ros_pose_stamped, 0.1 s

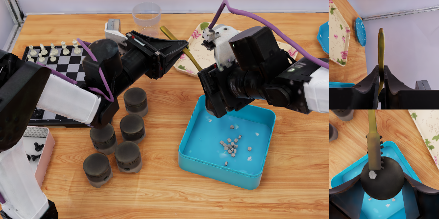R 292 -45 135, 60 48 -64, 63 -78 0, 56. L 383 41 200, 79 -62 3, -11 -9 99, 7. Camera -245 9 765, 62 8 -78, 6 -100 -5
right_pose: {position: {x: 0.2919, y: -0.0447, z: 0.1351}, orientation: {x: -0.853, y: -0.304, z: -0.400, w: 0.140}}
right_gripper: {position: 0.0557}
left_pose: {position: {x: 0.3826, y: 0.0413, z: 0.2003}, orientation: {x: 0.646, y: 0.259, z: 0.360, w: 0.621}}
left_gripper: {position: 0.0068}

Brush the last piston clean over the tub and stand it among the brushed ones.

right_pose: {position: {x: 0.2988, y: -0.0513, z: 0.1360}, orientation: {x: -0.854, y: -0.296, z: -0.405, w: 0.135}}
right_gripper: {position: 0.0402}
left_pose: {position: {x: 0.3710, y: 0.0233, z: 0.1972}, orientation: {x: 0.657, y: 0.244, z: 0.349, w: 0.622}}
left_gripper: {position: 0.0000}
